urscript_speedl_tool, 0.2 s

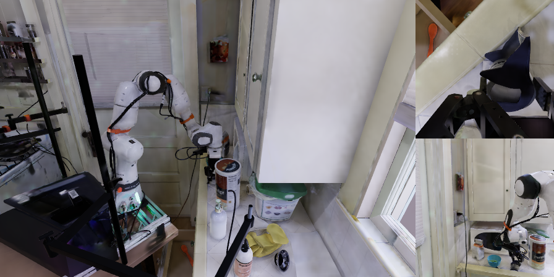R 35 850 1134, -1 99 -10, 69 8 72, 58. Camera 892, 0 46 89, 100 0 0

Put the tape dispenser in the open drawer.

speedl(in_tool([0.035, -0.044, -0.103, 0.04, 0.05, 0.01]), a=5)
rq_move(202)
